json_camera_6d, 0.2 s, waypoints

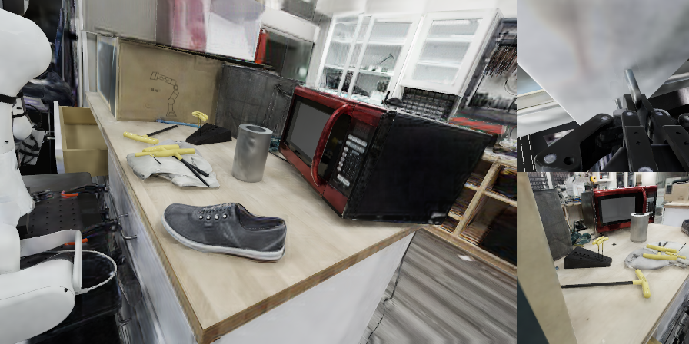R -905 -149 1068, -1 -19 98, -41 90 17, 10. Camera 311, 19 -91 -37
{"arm": {"position": [-0.905, -0.149, 1.068], "rotation": [0.912, 0.400, 0.090, -0.409, 0.896, 0.173], "gripper": 0.010}}

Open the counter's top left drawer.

{"arm": {"position": [-0.934, -0.148, 1.045], "rotation": [0.911, 0.403, 0.085, -0.412, 0.894, 0.176], "gripper": 0.000}}
